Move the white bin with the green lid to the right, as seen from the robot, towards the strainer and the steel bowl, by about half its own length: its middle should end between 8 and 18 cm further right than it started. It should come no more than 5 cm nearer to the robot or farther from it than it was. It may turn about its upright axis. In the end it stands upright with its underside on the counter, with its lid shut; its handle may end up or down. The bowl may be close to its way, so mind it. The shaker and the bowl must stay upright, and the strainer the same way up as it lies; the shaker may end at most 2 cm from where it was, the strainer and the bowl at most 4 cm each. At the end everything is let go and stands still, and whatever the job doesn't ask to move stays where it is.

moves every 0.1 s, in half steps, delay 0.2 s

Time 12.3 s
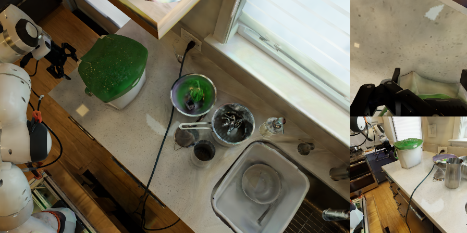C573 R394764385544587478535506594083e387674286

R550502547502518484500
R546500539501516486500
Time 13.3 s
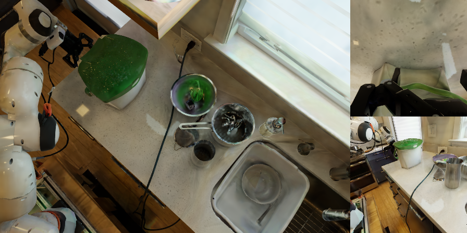C573 R408766396551582476546497589083e386688296

R522494507499508492500
R521494505499508492500
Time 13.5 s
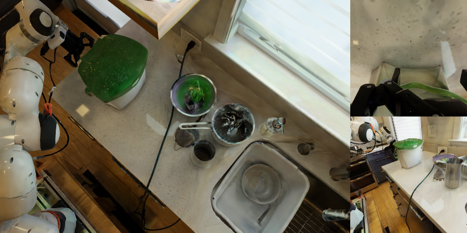C573 R410766397552582476547496588083e386689296

R515494503499506492500
R509494502498504493500
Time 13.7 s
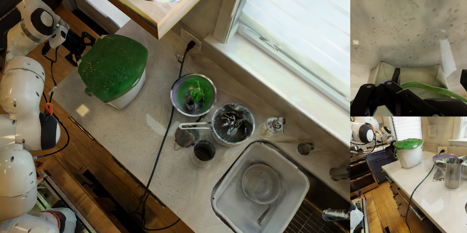C573 R411766397552582475548496587083e385690297

R506492499498504493500
R504490498499504494500
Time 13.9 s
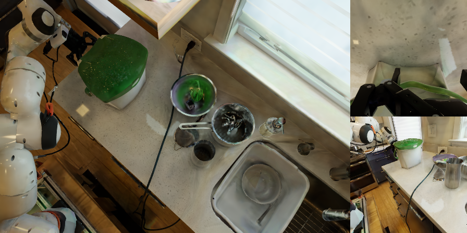C573 R412766398553581475549495587083e385691297

R505490496498504496500
R504492498
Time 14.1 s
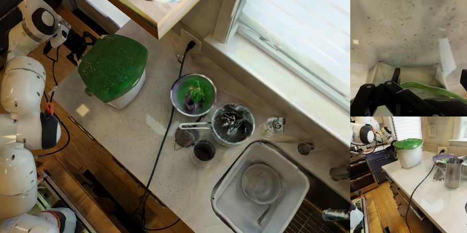C573 R412766398553581475549495587083e385691298

R503496500
hold
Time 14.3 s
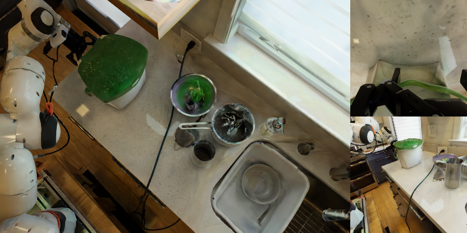C573 R412765398554580474550495587083e385691298

hold
hold
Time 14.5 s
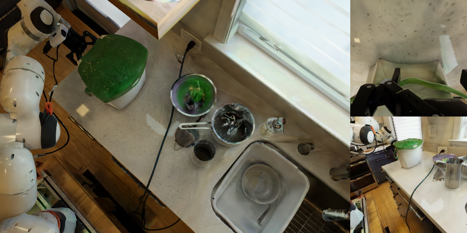C573 R412765398554580473550495586083e384692298

hold
hold
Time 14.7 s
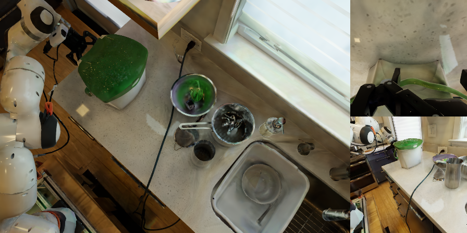C573 R413765398554580473550495586083e384692298

hold
R505514494498498499500
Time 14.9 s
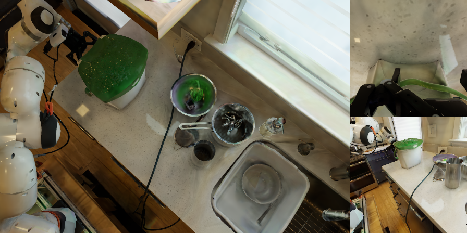C573 R413765398554580473551495586083e384693299

R510530490
R521546481496498495500
R531560475498498493500
R538554468499498492500
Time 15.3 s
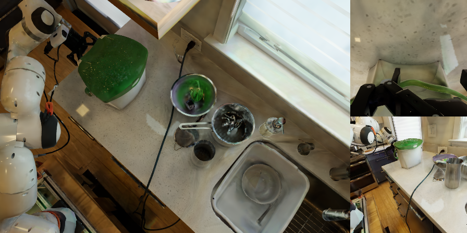C573 R413767397554579472551496586083e384693299

R540544465500498493500
R542528464
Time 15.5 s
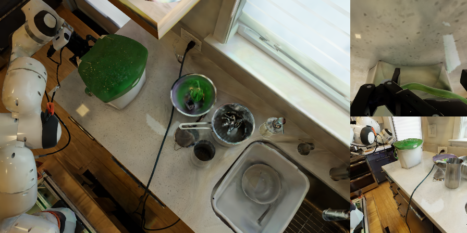C573 R415770395556577470551496586083e385693299

R537512463502498497500
R538500458
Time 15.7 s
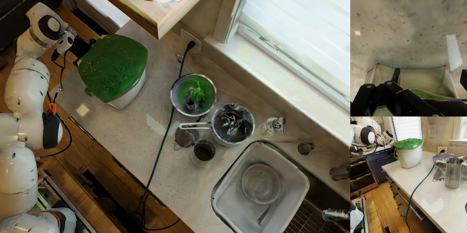C573 R418774393558576469551496586083e386693299

R538494456503498500500
R541492448
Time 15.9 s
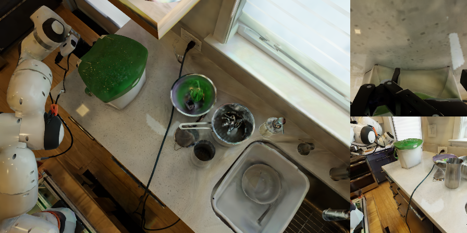C573 R421776391558575468551497586083e387692298

R547494440502498501500
R553498432
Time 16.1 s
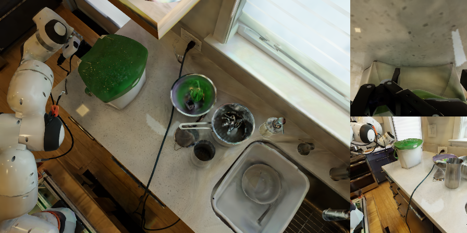C573 R424776389559574468551497586083e389690297

R556500424502500504500
R558500418
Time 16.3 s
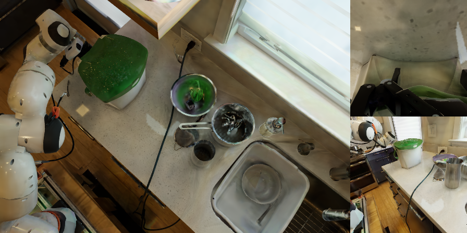C573 R428775386559574467551497586083e390688295

R555500419
R540498428501500506500
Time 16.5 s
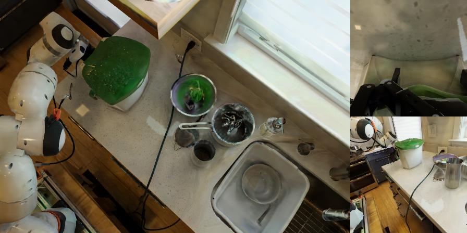C573 R432775383559574467552497586083e392685293

R530498435501500506500
R520500443502500507500
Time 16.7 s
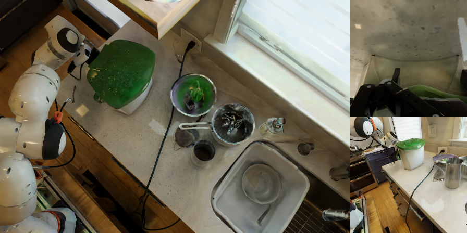C573 R437775379559573466552497585083e394682290

R515500449502498507500
R513500452502498507500
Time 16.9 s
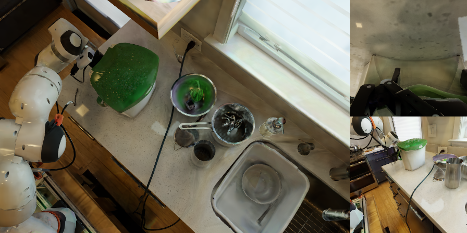C573 R440775376559573465553498585083e395680288

R508500459502498507500
R506500462502498507500
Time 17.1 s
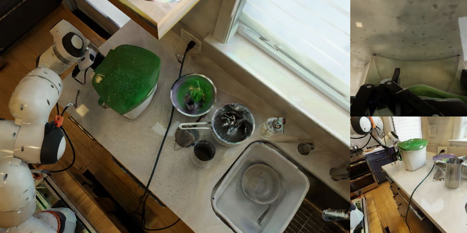C573 R441775374559573465553498585083e395678287

R507500463502498507500
R507500463502498507500
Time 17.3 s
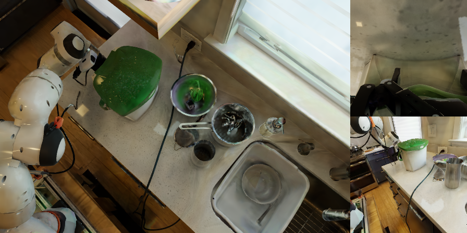C573 R442775372559573465553498585083e396677286

R510500463504498508500
R508500466504498508500
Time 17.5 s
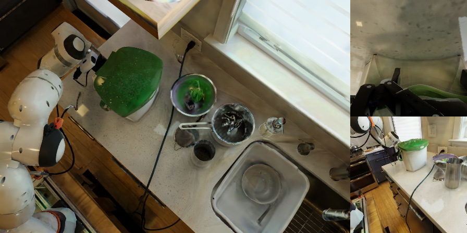C573 R443775371559573465553498585083e396677285

R504500468504498508500
R500500473502498507500
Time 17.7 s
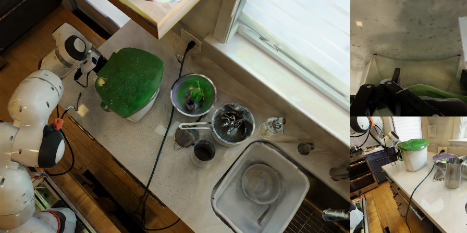C573 R444775370559573465553498585083e396676285

R496500475502498507500
R494500478502498507500
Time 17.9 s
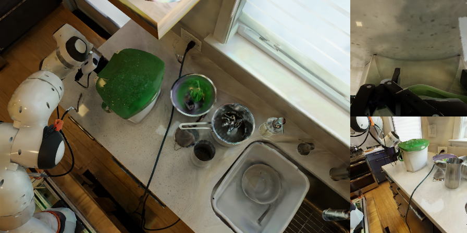C573 R445775370559573465553498585083e396675284

R495502479502498507500
R495502479502498507500
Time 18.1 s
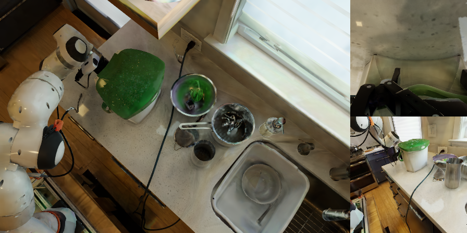C573 R445775369559573466553498585083e396675284

R495502479
R497504483
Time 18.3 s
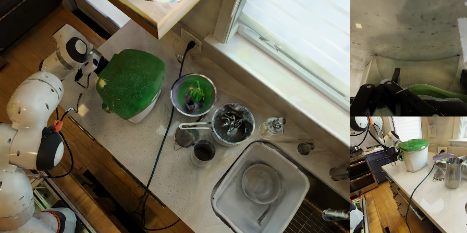C573 R444775369558574467553497585083e396674283

R497506490
R497506498
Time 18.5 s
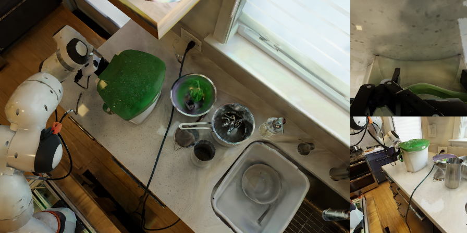C573 R444774368557575467552497585083e396672281

R498506503
R498504506
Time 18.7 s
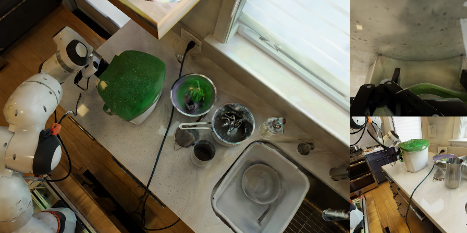C573 R444775366557575467552498585083e396671281

R498504506
R498504506
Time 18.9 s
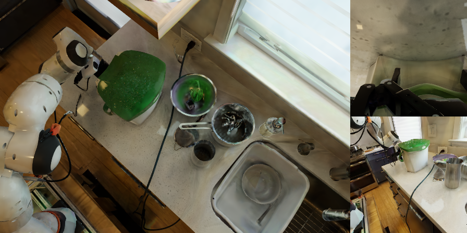C573 R444775366557575467552498585083e396671280

R498504506
R498504506
R498504506
R498504506
R499504504
R499504504
R499502504
R499502504
R499500504
R499500504
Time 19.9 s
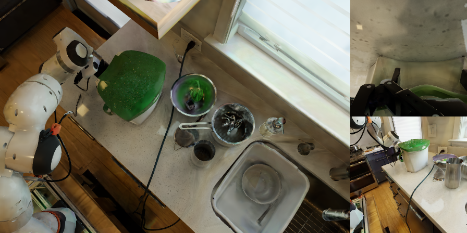C573 R444775366557575467552498586083e396671281

R499498504
hold
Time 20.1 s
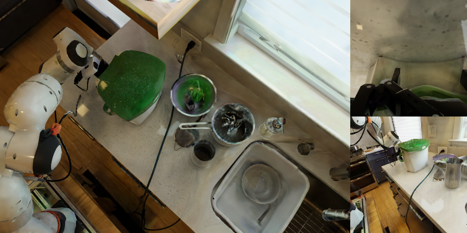C573 R444775366557575467552498586083e396672281

hold
hold
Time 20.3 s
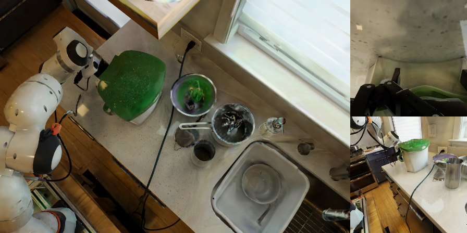C573 R444775367557576467552498586083e396672281

hold
hold
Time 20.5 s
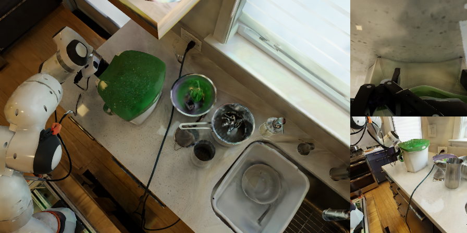C573 R444775367557576468552498586083e396672281

R485494507
R471490516
R450478528
R434468536496504499500
